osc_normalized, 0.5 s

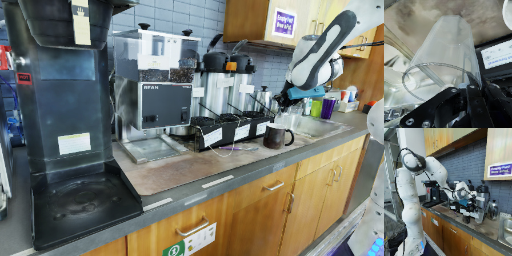R 485 -331 162, 37 -38 -85, 56 82 -13, 7. Camera -32 623 345, 75 -60 -29, -61 -79 6

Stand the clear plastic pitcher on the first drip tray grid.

[0.401, 0.148, 0.529, -0.001, -0.001, 0.174, 1.00]
